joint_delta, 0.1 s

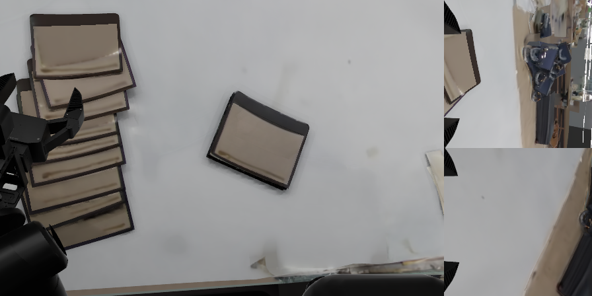R joints 43 -86 -61 -114 -76 55 13, 508 -423 244, 71 23 -66, 43 -89 16, 94. L joints 0 9 29 -147 -2 70 -46, 472 338 196, 93 -24 -29, -24 -97 3, 94. Camera 151 198 863, 28 -20 -94, -6 -98 19

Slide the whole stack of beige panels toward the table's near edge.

R545417491549374453392500
